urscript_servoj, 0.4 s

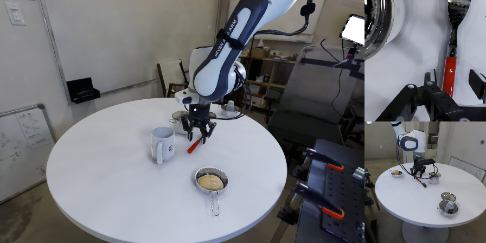R joints 5 37 -3 -122 4 158 -101, 560 15 27, -1 0 -100, -99 -17 1, 48. Camera 246 530 424, 53 -71 -47, -79 -62 4
servoj([0.0789, 0.6384, -0.0531, -2.1209, 0.0701, 2.7520, -1.7656])
rq_move(114)

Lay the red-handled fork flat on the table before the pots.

servoj([0.0862, 0.6734, -0.0558, -2.1033, 0.0719, 2.7697, -1.7529])
rq_move(115)
